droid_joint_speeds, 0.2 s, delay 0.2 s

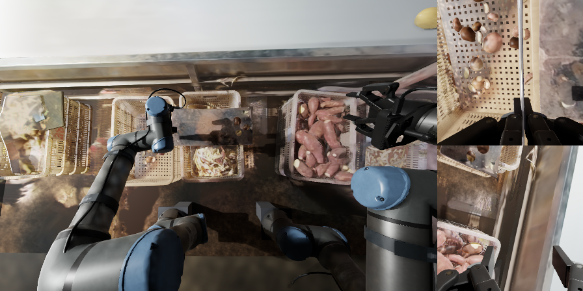R joints -95 -73 -105 -61 108 -109, 480 -368 708, 52 26 -82, 79 23 57, 62. L joints -78 -103 -118 -53 106 11, 472 312 346, -12 25 -96, -3 -97 -25, 4. Camera 308 3 1171, 12 3 -99, 0 -100 -3

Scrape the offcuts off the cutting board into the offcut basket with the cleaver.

[0.00, 0.00, 0.00, 0.00, 0.00, 0.00, 0.29, 0.00, 0.03, 0.02, -0.04, 0.00, 0.00, 1.00]
